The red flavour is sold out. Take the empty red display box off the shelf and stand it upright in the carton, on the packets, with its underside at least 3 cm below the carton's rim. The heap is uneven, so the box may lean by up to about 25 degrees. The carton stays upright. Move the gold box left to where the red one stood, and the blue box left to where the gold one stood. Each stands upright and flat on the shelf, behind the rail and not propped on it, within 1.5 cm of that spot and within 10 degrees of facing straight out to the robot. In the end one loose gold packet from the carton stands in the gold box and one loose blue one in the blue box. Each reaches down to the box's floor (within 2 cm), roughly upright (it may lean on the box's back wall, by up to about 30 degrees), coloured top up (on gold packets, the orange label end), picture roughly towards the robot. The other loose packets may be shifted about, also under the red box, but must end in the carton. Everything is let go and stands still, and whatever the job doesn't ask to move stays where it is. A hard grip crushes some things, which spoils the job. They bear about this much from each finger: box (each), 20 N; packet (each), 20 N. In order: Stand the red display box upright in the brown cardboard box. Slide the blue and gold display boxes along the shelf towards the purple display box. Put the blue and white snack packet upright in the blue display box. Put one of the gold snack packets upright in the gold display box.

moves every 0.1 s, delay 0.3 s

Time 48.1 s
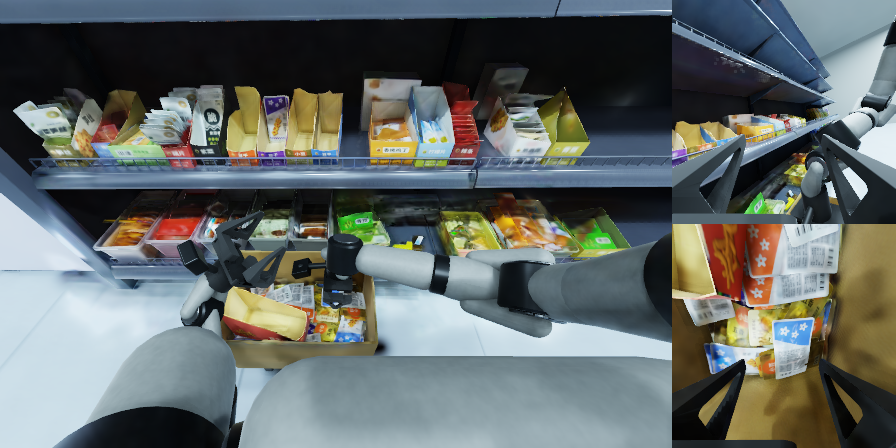C546 R499652336492600497502503600084e568576294 L472582330575447540556517419087e460605223

R498502503
R498502503
R498502503
R498502503
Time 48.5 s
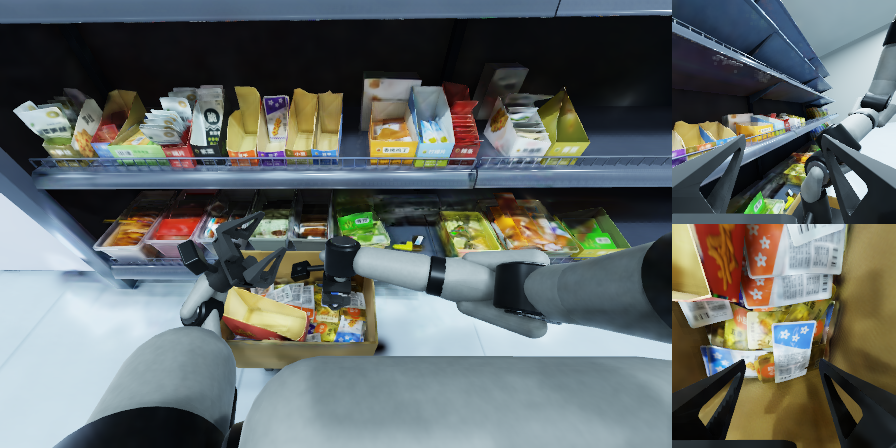C546 R498654336493600497501503600084e567577294 L472582330575447540556517419087e459605223

R498502501
R499502500
hold
hold
hold
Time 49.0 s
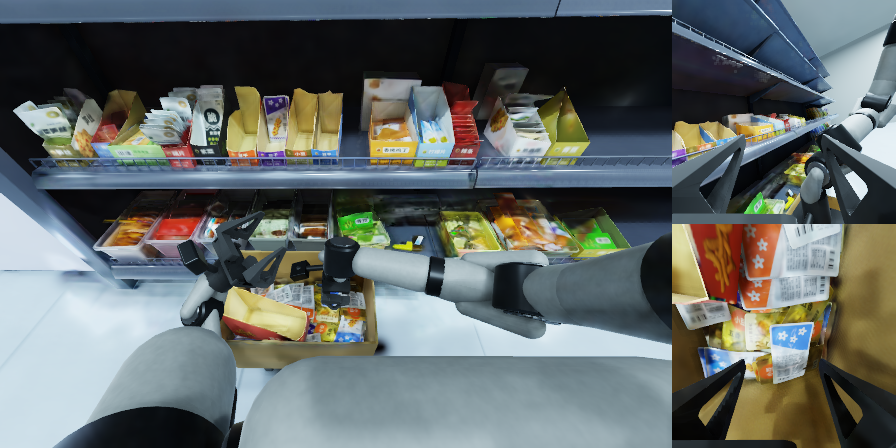C546 R498654337493600499501502600084e566577295 L472582330575447540556517419087e458605223

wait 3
R502516502496500496500
R504530505491500492500
R503532502492500494500
R497524501496500499500
R496516500
R500512500
